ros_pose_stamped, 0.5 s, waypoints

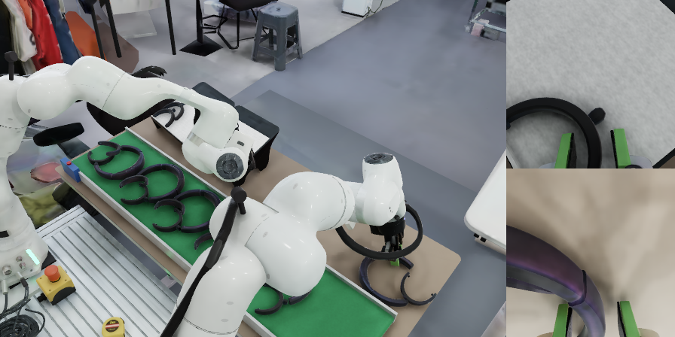R 721 -459 16, 9 -31 -94, 95 31 -1, 31. L 626 107 95, 55 58 -60, 82 -51 26, 25. Camera -104 -720 1051, 52 52 -67, 71 -71 0
right_pose: {position: {x: 0.7210, y: -0.4590, z: 0.0160}, orientation: {x: 0.580, y: 0.797, z: -0.101, w: 0.132}}
right_gripper: {position: 0.0308}
left_pose: {position: {x: 0.6260, y: 0.1067, z: 0.0946}, orientation: {x: -0.754, y: -0.484, z: -0.432, w: 0.105}}
left_gripper: {position: 0.0255}

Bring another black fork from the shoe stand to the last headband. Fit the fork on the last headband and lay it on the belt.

right_pose: {position: {x: 0.7211, y: -0.4594, z: 0.0168}, orientation: {x: 0.581, y: 0.797, z: -0.098, w: 0.129}}
right_gripper: {position: 0.0001}
left_pose: {position: {x: 0.6255, y: 0.1055, z: 0.0948}, orientation: {x: -0.754, y: -0.484, z: -0.432, w: 0.104}}
left_gripper: {position: 0.0000}
